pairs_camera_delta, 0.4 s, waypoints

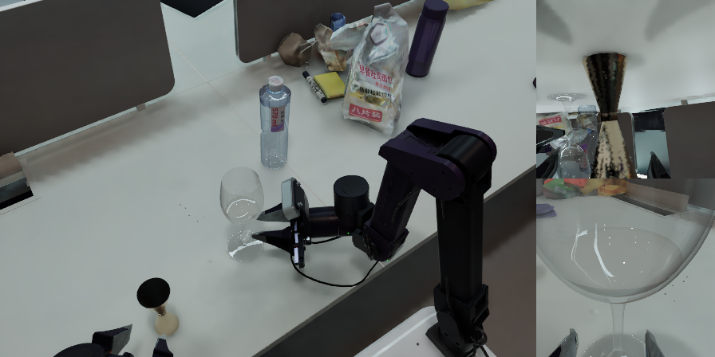R -19 92 839, -99 8 10, 0 -76 65, 36. L -190 245 690, 11 -24 97, -97 -25 5, 49. Camera 768, 0 -65 -76

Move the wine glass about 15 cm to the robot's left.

R: position x=-20 y=-1 z=+6 rotation rx=-0.2 ry=-0.2 rz=+1.5 grip=-1 | L: position x=+0 y=+7 z=-15 rotation rx=+2.5 ry=-0.5 rz=+5.6 grip=+1
